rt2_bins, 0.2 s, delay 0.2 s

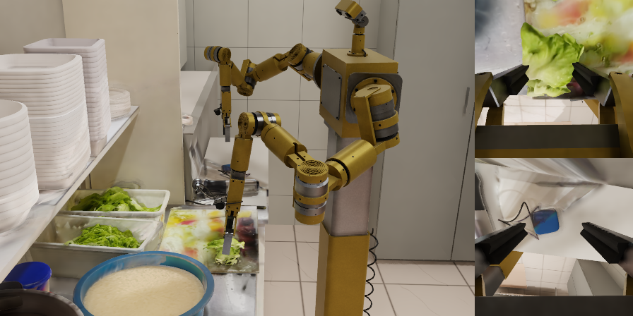R 364 -462 89, -1 1 -100, 0 -100 -1, 91. L 442 435 57, 15 -2 -99, -12 -99 0, 69. Camera 556 1836 842, -10 -93 -34, -99 10 0

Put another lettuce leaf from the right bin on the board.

0 128 128 128 128 128 128 0 128 128 142 128 128 128 55
